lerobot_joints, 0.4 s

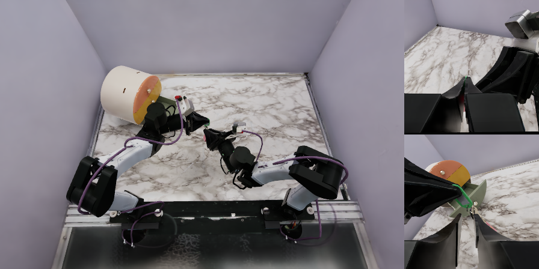R joints 60 91 28 72 36 23, 276 7 203, 91 40 11, 40 -78 -48, 22. L joints -27 79 42 37 46 0, 295 24 251, 30 -95 -1, -95 -30 2, 2. Camera -173 44 954, 50 -1 -87, -2 -100 0
{"right_j1.pos": 60.5, "right_j2.pos": 90.8, "right_j3.pos": 28.1, "right_j4.pos": 71.9, "right_j5.pos": 36.2, "right_j6.pos": 23.2, "right_grip.pos": 24, "left_j1.pos": -27.4, "left_j2.pos": 79.0, "left_j3.pos": 41.6, "left_j4.pos": 36.7, "left_j5.pos": 46.0, "left_j6.pos": -0.1, "left_grip.pos": 3}

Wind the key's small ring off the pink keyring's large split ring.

{"right_j1.pos": 59.9, "right_j2.pos": 92.4, "right_j3.pos": 27.7, "right_j4.pos": 72.0, "right_j5.pos": 36.1, "right_j6.pos": 22.6, "right_grip.pos": 26, "left_j1.pos": -27.4, "left_j2.pos": 79.0, "left_j3.pos": 41.6, "left_j4.pos": 36.7, "left_j5.pos": 46.0, "left_j6.pos": -0.1, "left_grip.pos": 0}
